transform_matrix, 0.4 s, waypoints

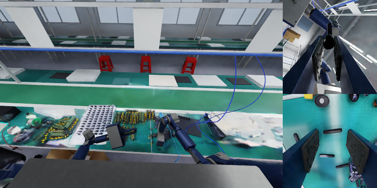R 460 -140 20, 0 0 -100, 99 -16 1, 39. L 429 52 243, 15 -95 26, 62 30 73, 14. Base. Camera 111 0 848, 75 2 -66, 3 -100 1
right matrix: 0.160 0.987 0.005 0.460 0.987 -0.160 -0.003 -0.140 -0.003 0.005 -1.000 0.020; gripper: 0.039
left matrix: 0.774 0.615 0.147 0.429 -0.055 0.297 -0.953 0.052 -0.630 0.730 0.264 0.243; gripper: 0.014
base: 0.000 0.000 0.000

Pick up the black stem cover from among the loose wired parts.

right matrix: 0.520 0.854 0.003 0.463 0.854 -0.520 -0.005 -0.138 -0.003 0.005 -1.000 0.028; gripper: 0.025
left matrix: 0.774 0.615 0.148 0.429 -0.054 0.297 -0.953 0.052 -0.630 0.730 0.264 0.243; gripper: 0.009
base: 0.000 0.000 0.001
